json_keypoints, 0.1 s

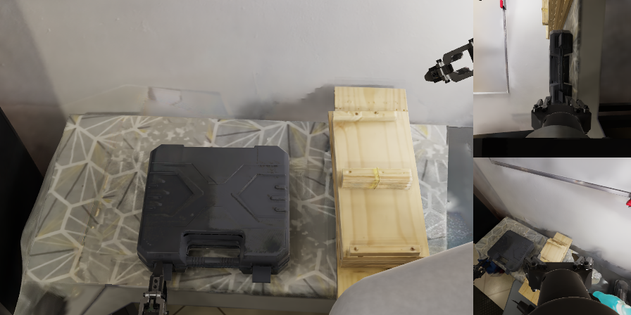R 412 -206 359, 53 10 -84, 15 -99 -2, 89. L 397 247 51, 93 -34 -11, -10 3 -99, 42. Camera -49 230 994, 54 -15 -83, -31 -95 -4
{"right": {"points": [348.5, -217.5, 460.4, 403.6, -151.8, 360.2, 419.9, -259.9, 357.9]}, "left": {"points": [284.7, 288.0, 63.5, 393.5, 248.0, 19.8, 399.9, 245.9, 81.3]}}

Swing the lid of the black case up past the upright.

{"left": {"points": [285.3, 288.9, 63.7, 395.9, 247.2, 40.7, 398.0, 246.4, 60.6]}}
